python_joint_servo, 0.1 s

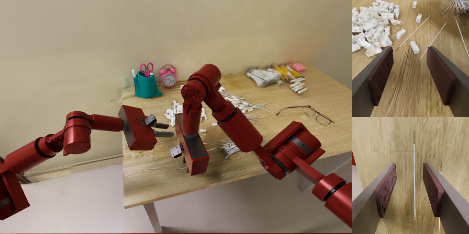R joints 165 -111 -127 -61 40 128 -47, 389 -42 28, 0 -1 -100, 97 25 -1, 30. L joints -125 -77 152 -111 -31 57 -9, 514 29 57, 35 -74 -57, -90 -43 0, 36. Torso joints 501. Base. Head 0 46. Camera 112 -1 543, 70 0 -72, 0 -100 0
right.servo_j([2.884, -1.939, -2.224, -1.069, 0.702, 2.237, -0.826])
right.gripper.move(0.030)
left.servo_j([-2.173, -1.337, 2.658, -1.936, -0.549, 1.000, -0.159])
left.gripper.move(0.036)
torso.move(0.501)
base.move(0.000, 0.000, 0.000)
head.move(0.000, 0.801)

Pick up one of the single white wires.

right.servo_j([2.885, -1.956, -2.191, -1.032, 0.648, 2.229, -0.875])
right.gripper.move(0.028)
left.servo_j([-2.157, -1.353, 2.638, -1.938, -0.547, 1.020, -0.144])
left.gripper.move(0.029)
head.move(0.000, 0.799)
